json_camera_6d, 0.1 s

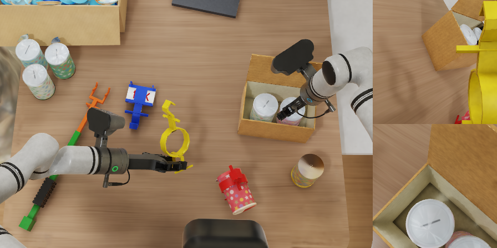R 258 -39 1305, -11 20 97, 82 -53 20, 62. L -26 88 1230, 80 6 59, 57 20 -79, 40. Camera 1324, 0 -34 -94
{"right": {"position": [0.258, -0.039, 1.305], "rotation": [-0.558, -0.823, 0.107, 0.823, -0.533, 0.198], "gripper": 0.062}, "left": {"position": [-0.026, 0.088, 1.230], "rotation": [0.170, -0.977, -0.129, 0.572, 0.204, -0.794], "gripper": 0.040}}

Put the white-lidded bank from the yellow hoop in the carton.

{"right": {"position": [0.261, -0.052, 1.279], "rotation": [-0.557, -0.824, 0.100, 0.824, -0.533, 0.192], "gripper": 0.062}, "left": {"position": [-0.024, 0.090, 1.225], "rotation": [0.181, -0.958, -0.222, 0.556, 0.286, -0.780], "gripper": 0.000}}
